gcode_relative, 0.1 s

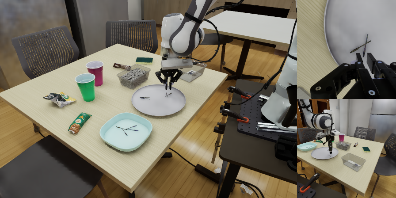R 492 -39 45, 0 1 -100, 82 58 0, 16. Camera 215 790 583, 35 -74 -58, -91 -42 -1

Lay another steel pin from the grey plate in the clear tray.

G91 G1 X0.1 Y-0.1 Z-1.8 A0.0 B0.0 C0.0 S15.6
